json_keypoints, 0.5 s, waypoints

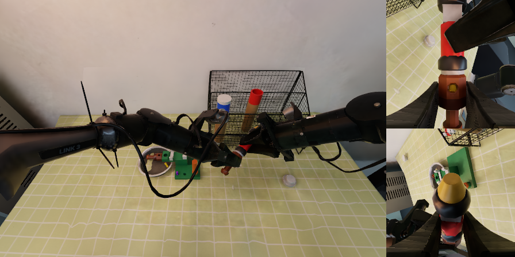R 276 -108 219, 27 69 -67, -23 -63 -74, 24. L 243 -65 198, -7 -86 -50, -67 -33 67, 27. Camera 20 22 548, 69 2 -73, 1 -100 -2
{"right": {"points": [243.1, -191.1, 298.9, 280.8, -94.4, 234.7, 270.6, -121.7, 202.4]}, "left": {"points": [251.1, 38.9, 257.8, 226.9, -72.4, 213.5, 258.2, -56.9, 182.3]}}

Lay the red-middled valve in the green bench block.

{"right": {"points": [240.2, -200.4, 306.7, 280.8, -95.9, 251.8, 264.8, -139.2, 200.8]}, "left": {"points": [251.2, 38.8, 259.0, 236.1, -68.1, 205.6, 249.5, -61.5, 192.3]}}
